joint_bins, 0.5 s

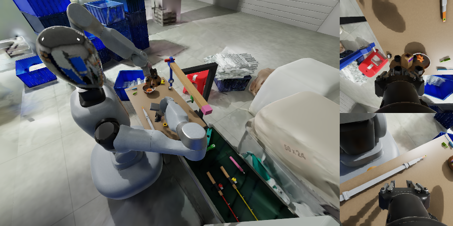R joints -147 -53 96 118 21 -7 -46, 295 44 462, -14 44 -89, 52 80 31, 39. L joints 77 69 -32 -125 -44 22 30, 450 341 622, 45 32 -83, -87 38 -32, 29. Camera 75 -585 1304, 32 57 -76, 87 -49 0

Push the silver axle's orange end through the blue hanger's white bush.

111 156 131 143 161 98 155 99 128 128 128 128 128 128 128 0
